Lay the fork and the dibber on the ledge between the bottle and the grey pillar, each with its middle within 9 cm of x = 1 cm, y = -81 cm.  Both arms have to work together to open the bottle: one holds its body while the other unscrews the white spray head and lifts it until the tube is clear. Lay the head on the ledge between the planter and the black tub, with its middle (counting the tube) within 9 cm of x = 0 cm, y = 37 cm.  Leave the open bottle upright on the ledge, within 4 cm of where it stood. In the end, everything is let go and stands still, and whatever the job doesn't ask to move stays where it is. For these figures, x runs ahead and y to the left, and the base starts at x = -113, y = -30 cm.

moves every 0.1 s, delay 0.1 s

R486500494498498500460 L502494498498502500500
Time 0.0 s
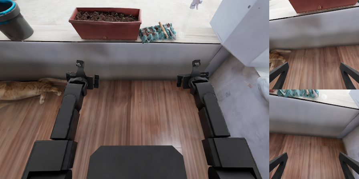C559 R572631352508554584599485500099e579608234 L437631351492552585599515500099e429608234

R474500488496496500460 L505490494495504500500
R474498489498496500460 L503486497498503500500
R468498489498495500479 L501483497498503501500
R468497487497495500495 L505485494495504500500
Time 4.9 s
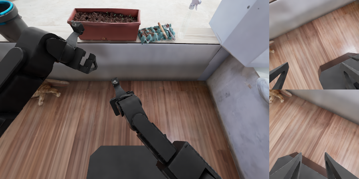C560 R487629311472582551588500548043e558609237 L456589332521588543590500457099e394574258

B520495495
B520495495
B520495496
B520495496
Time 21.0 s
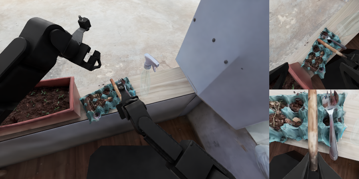C559 R490632310474583549588500547015e563603240 L458580334521590537588500452099e391562268

R505487479502501503490 L511490498499505502500e495475518
R511492472 L508489498498505504500
R515496462e519500468 L513486498498506503500
R509498471 L511490498499505502500e498475517
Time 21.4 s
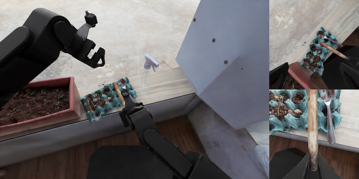C559 R494630301474583550589500545015e568604232 L463577334521592533585500447099e390554275

R511493478501501500490 L511490499499504502500e500477516
R516491477502502501490 L510490497498505503500
R520493467501502502490 L514487498498506503500
R516499473 L511491499499504502500e502475516
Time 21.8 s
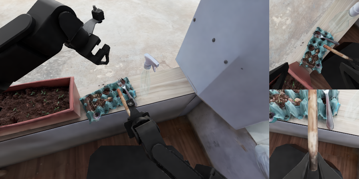C559 R500630291475583551590500544015e574603224 L467573333520594529581500442099e391546282

R518495484 L514492500499505502500
R526492490502502501490 L515492498497506502500
R536494486 L521490500497507501500e512479520
R526499487 L515492503499504501500e508477517
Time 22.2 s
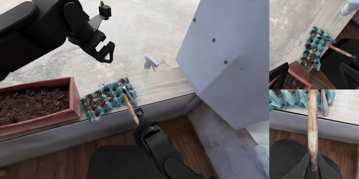C559 R508630284476583551590499544015e583600217 L472570332520595524577500436099e393538287

R526496498500502501490 L511492505499503503500
R529493506501503502490 L514495501497504503500
R540493508502503500490 L520493502497506502500
R530496505 L515494502498505501500e510476514
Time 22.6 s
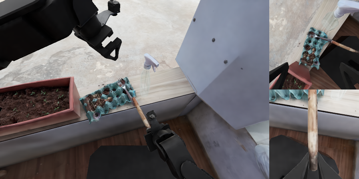C559 R520631282477583550591500542015e593596214 L477567332518596520573500432099e397531293

R526496505501502501490 L511494505499503502500e510474513
R527495507501502502490 L510494505498504504500
R539496510501503499490e525484493 L517494504497505502500
R530497507e518488493 L515496503498504501500e513480512
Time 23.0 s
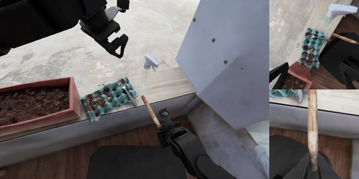C559 R531632285477584550591500541015e602591213 L482565333517597516569500427099e401523298

R525496507 L513496503499504502500e512474511
R528496507501502502490 L509493507501504504500
R541496510502503499490 L516495505499505502500
R530497507 L514499502498504502500e514480509
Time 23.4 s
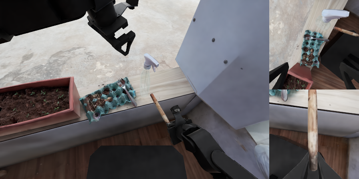C559 R542632288478583551592501539015e610586213 L487563334516598514564501423099e405516302

R525498506 L512497503499504502500e515473509
R528500508500502501490 L510493508501505504500
R541501511500503498490 L516495506499506503500
R533503508499502497490 L514500503498504502500e517481508
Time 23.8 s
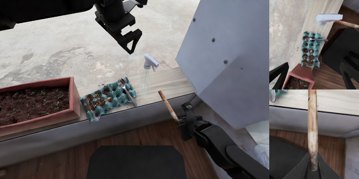C559 R552631291477583552593502538015e617580213 L492561335514598511558501419099e410509305

R526504512499502498490 L513498504499503502500e517475507
R525504519 L510494509501504504500
R533504528501503499490 L517496507499506503500
R529501523502504498490 L513500503498504502500e519480505
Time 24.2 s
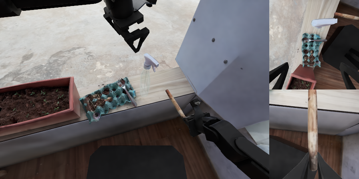C559 R562633295478584550593502537015e622575215 L497560336512599509553501415099e416503307

R517503525502504498490 L512498505499503502500e520474504
R506505530501503500490 L510494510502504504500
R505505541502503501490 L518496508499505503500
R502504527502503501490 L513501504498504502500e521483504
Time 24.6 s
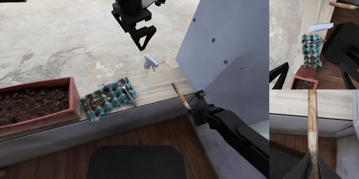C559 R569634307482583552594499534015e623575221 L501559337510599506547501412099e423496309

R498507523500503500490e486515512 L512499506499503502500e522478502
R491509526500502501490 L509495511501504504500
R487506540502503501490 L517496509500505503500
R494502529502502500490 L513501505499503502500e522487502
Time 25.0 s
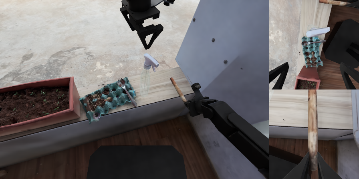C559 R568636317483583553595500531015e618580228 L506559339507600504540500409099e431491310

R493506524501502500490 L512500505499503502500e523483501
R490512524 L510496510501505504500
R485511532501502500490 L516496509500505502500
R489504527 L513499505499503502500
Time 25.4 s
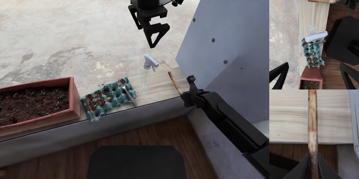C559 R565638329484582554596500528015e613584236 L511558340505600502534500406099e439487311

R494512515 L511500505499502502500e522487499
R496518509 L510500504499502501500e522484498
R495520507 L507497508502502503500
R493513508 L508496505501502501500
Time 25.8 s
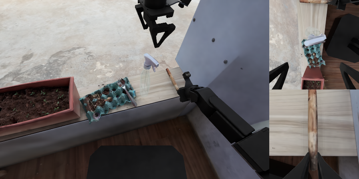C559 R564642335485582555596500527015e609586243 L515559341503600500530499405099e446484311

R495510508 L506500504
R495509505 L505500503500501501500e515490497
R495509504 L505500502499502502500e516489497
R494508504 L503497505502502503500
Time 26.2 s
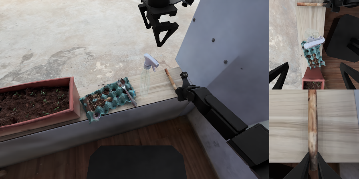C559 R563646338485582555596500527015e606587245 L517559341502600498528498404099e449482311

R495507505 L506497504
R494507505 L504500503
R495505503 L504500502
R495503501 L503500501e508496499
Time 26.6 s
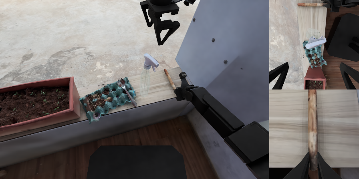C559 R563648339485582555596500527015e605587247 L518558342501600500527499404099e451481311

R495501500 L503500501e507496499
R495500501 L502498501
R496500500 L503498501
L502498501
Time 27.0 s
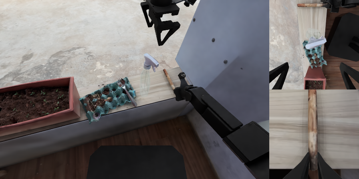C559 R562649340485582555596500527015e604588247 L518558342501600499527499404099e452480310

L502498500
hold
hold
hold
